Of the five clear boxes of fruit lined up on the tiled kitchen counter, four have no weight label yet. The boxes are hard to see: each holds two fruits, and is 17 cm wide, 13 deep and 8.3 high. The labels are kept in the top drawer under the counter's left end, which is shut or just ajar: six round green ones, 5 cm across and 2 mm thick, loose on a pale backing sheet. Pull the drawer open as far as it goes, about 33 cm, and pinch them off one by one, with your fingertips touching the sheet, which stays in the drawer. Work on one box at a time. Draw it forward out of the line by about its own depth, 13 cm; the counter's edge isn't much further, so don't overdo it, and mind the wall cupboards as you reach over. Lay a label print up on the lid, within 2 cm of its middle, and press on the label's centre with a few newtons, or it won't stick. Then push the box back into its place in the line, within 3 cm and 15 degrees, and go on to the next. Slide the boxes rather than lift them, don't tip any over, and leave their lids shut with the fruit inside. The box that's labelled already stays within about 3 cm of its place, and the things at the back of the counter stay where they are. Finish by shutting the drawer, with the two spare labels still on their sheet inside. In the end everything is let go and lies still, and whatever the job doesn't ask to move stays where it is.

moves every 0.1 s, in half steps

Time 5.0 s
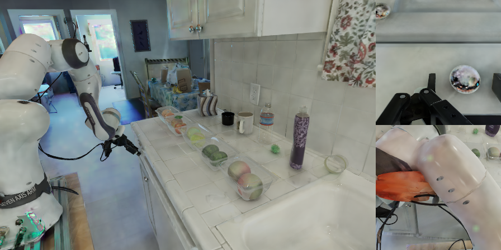C523 R416655528559577525459502591067e380508451

R493508497500500507500
R495508496500500507500
R498506497
R498504497
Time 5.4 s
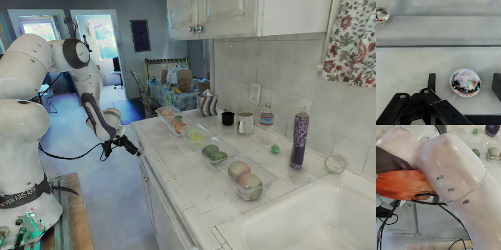C523 R416656528556579525458500591067e381508451

hold
R496500501
R496500501
hold
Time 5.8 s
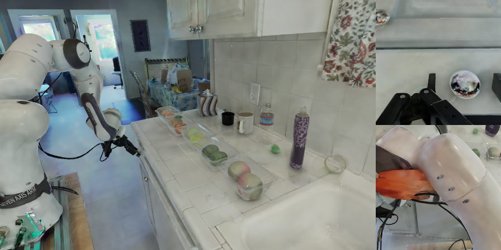C523 R416656528556579526458500591067e381508451

hold
hold
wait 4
R500498500499500498460
R500498500499500498460
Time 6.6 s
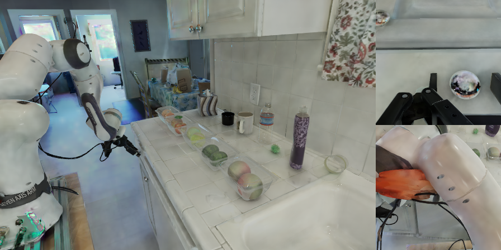C523 R416656528556579525458500591060e381508451

R500498500499500498460
R502498499499500498460
R502498499499500498460
R503498498499500498464
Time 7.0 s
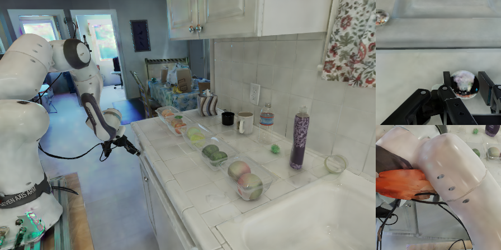C523 R416656528556579526458500591036e381508451

R503498498500500500464
R503498498500500500464
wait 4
R487498492
R474498486498500501490
R445498471498500504490
R415498458496500505490
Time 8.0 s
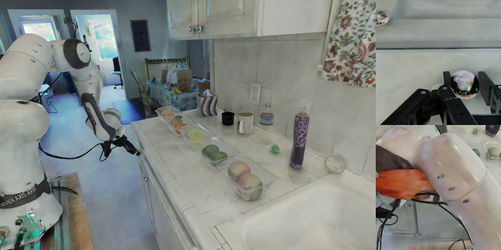C523 R415656527556579525458500591036e380508451

R374498439494500509490
R344498425493500512490
R325498416493500514490
R316498412493500514490
